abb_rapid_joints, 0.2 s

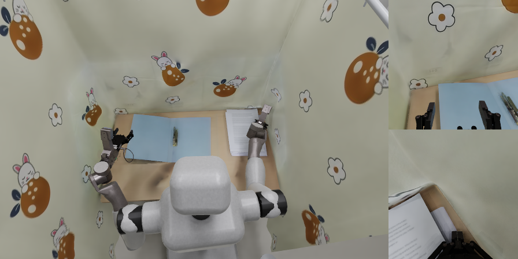R joints 23 10 12 -68 19 38 -29, 586 -475 16, 61 -47 -64, -61 -79 0, 0. L joints 7 12 -31 -128 0 48 -46, 466 338 261, 93 -24 -28, -26 -97 -3, 70. Camera -147 18 1212, 52 -3 -85, -11 -99 -3
T_ROB_R: MoveAbsJ [23.1,9.8,11.7,-68.0,19.0,37.6,-29.4], vmax, fine, tool0;
T_ROB_R: g_MoveTo 0.0;
T_ROB_L: MoveAbsJ [6.8,11.7,-30.8,-127.7,0.3,47.6,-46.2], vmax, fine, tool0;
T_ROB_L: g_MoveTo 70.2;

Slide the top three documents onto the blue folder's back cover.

T_ROB_R: MoveAbsJ [23.1,9.7,11.8,-69.0,19.3,39.4,-29.9], vmax, fine, tool0;
